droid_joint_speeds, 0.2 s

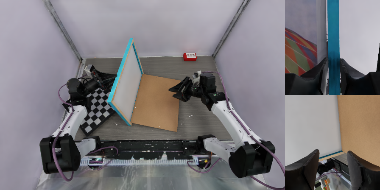R joints 8 63 47 -23 -33 56, 275 -143 199, 56 64 -52, -22 -50 -84, 49. L joints 5 66 36 40 58 -103, 298 167 318, 59 -80 9, 2 13 99, 20. Camera -116 16 856, 50 2 -87, 0 -100 -2

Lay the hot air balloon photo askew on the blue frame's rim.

[0.93, 0.49, 0.55, 0.25, 0.98, 0.43, 0.44, 0.00, 0.00, 0.00, 0.00, 0.00, 0.00, 1.00]
